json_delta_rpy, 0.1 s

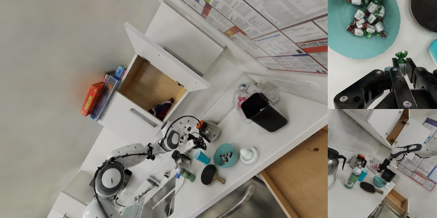R 662 57 161, 16 7 -98, -20 98 4, 17. Camera 106 -659 637, 66 74 -9, 38 -43 -82

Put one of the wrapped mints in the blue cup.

{"arm": {"position": {"x": 1.9, "y": 14.9, "z": 1.3}, "rotation": {"roll": -0.2, "pitch": -0.5, "yaw": -0.7}, "grip": 0.00}}
